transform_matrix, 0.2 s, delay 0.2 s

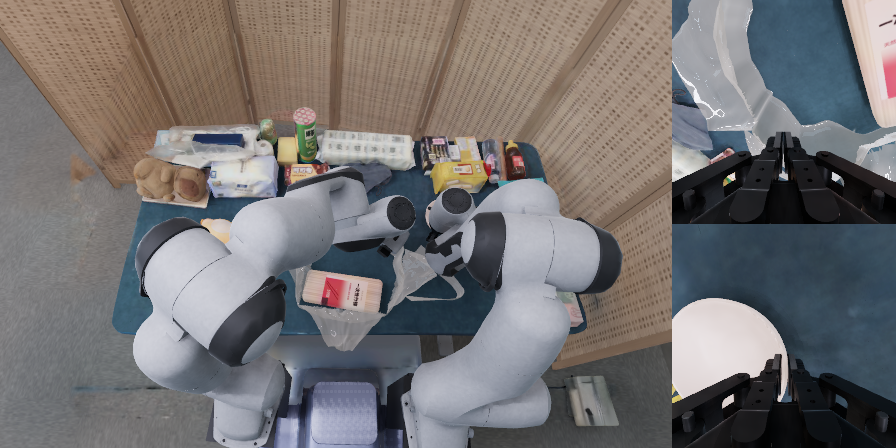R 502 -255 44, 25 -10 -96, -85 45 -27, 6. L 415 4 165, 32 25 -92, -85 50 -16, 3. Camera -83 35 1160, 46 2 -89, 9 -100 2
right matrix: -0.464 -0.850 0.249 0.502 -0.885 0.455 -0.098 -0.255 -0.030 -0.266 -0.963 0.044; gripper: 0.006
left matrix: -0.423 -0.850 0.315 0.415 -0.828 0.503 0.246 0.004 -0.367 -0.157 -0.917 0.165; gripper: 0.003

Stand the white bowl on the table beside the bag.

right matrix: -0.464 -0.850 0.251 0.502 -0.885 0.454 -0.099 -0.254 -0.030 -0.268 -0.963 0.040; gripper: 0.000
left matrix: -0.437 -0.838 0.326 0.419 -0.809 0.525 0.264 -0.010 -0.392 -0.148 -0.908 0.155; gripper: 0.000
